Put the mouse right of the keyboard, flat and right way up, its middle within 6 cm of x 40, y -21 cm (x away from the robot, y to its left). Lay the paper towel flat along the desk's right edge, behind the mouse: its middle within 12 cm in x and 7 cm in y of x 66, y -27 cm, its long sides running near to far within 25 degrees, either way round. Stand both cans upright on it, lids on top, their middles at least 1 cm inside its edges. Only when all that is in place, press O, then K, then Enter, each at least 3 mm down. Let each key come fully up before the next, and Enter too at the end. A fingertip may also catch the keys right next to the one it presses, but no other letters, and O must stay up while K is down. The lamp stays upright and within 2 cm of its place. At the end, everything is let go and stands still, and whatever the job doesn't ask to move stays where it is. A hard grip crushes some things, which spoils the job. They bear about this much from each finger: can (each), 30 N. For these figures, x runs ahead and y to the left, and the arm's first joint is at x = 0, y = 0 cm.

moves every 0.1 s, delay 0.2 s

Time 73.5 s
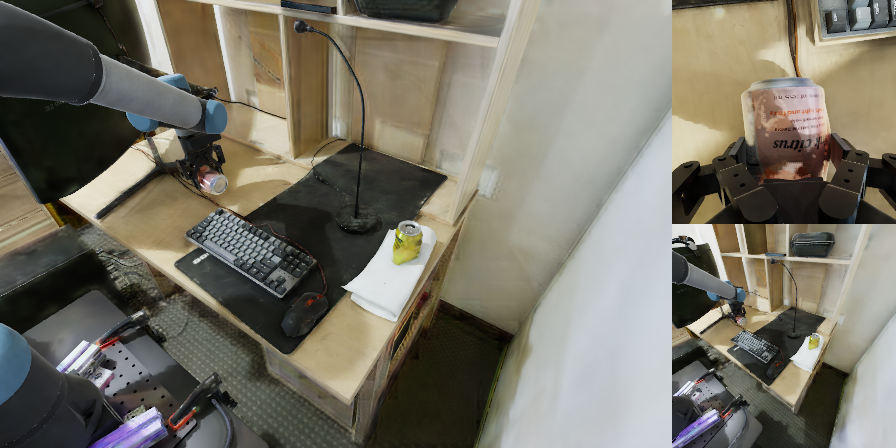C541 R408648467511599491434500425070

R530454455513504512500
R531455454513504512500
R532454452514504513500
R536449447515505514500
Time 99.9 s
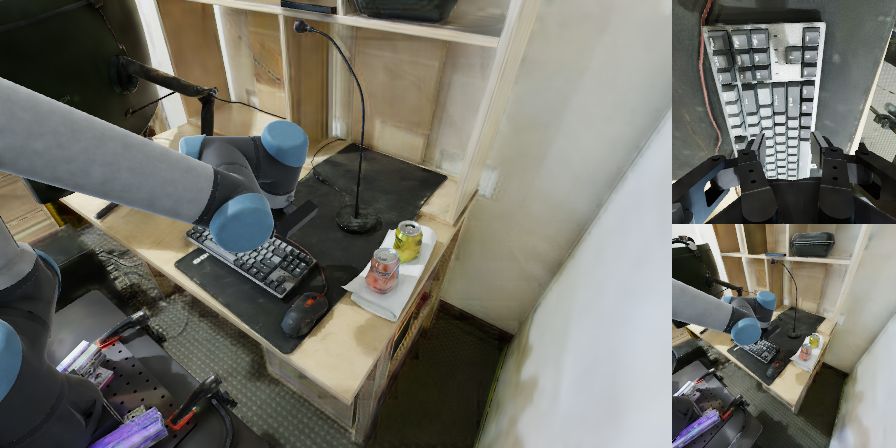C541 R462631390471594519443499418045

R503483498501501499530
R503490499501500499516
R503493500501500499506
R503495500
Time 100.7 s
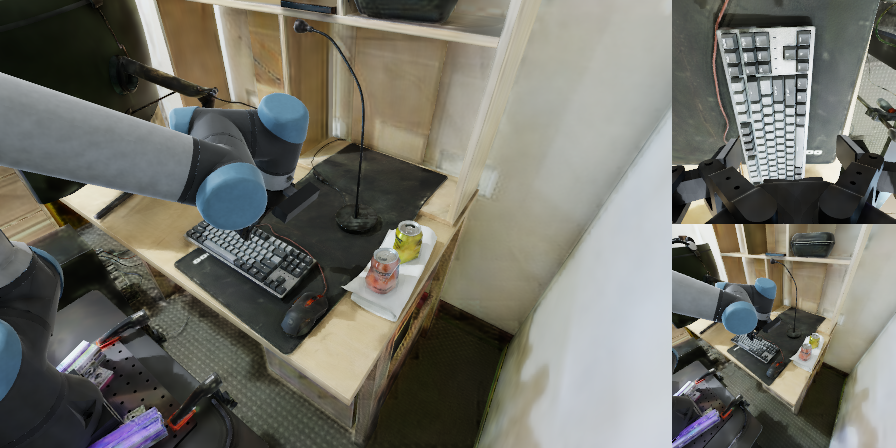C541 R463623388472594520443500418085

hold
hold
hold
hold
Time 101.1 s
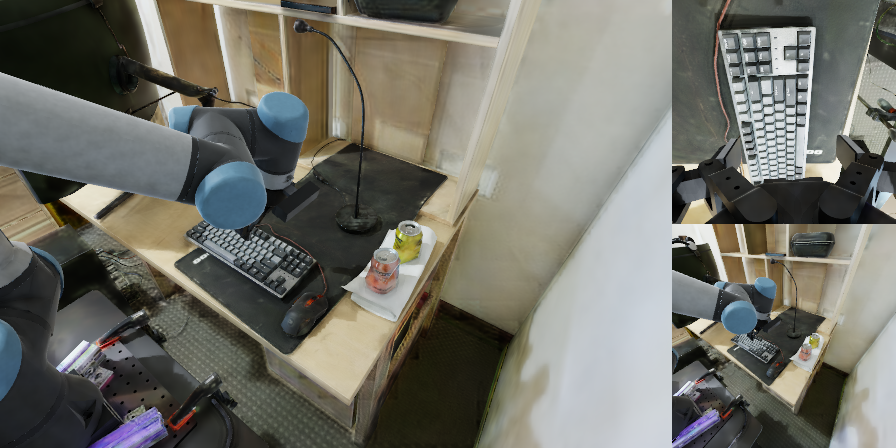C541 R463623388472594520443500418085

hold
hold
hold
hold
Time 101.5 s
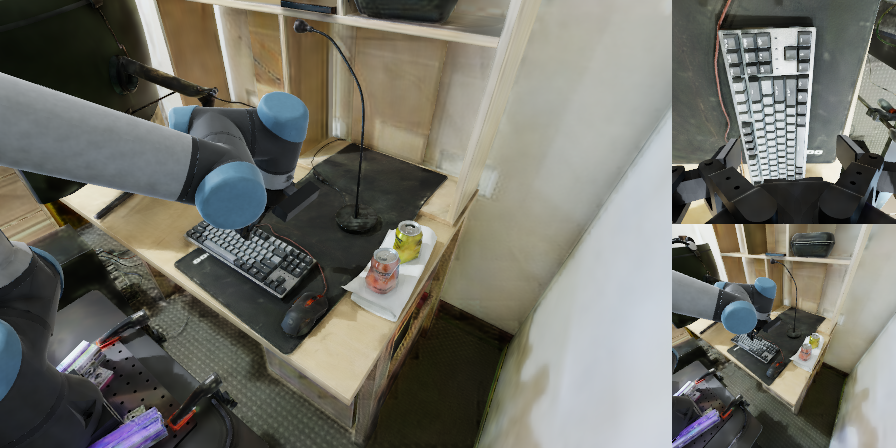C541 R463623388472594520443501418085

hold
hold
hold
hold
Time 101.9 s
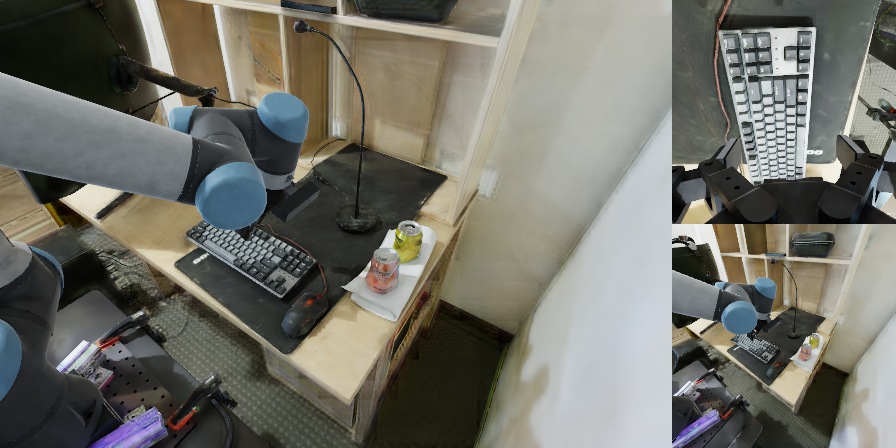C541 R463623388472594520442500418085

hold
hold
hold
hold
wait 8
done
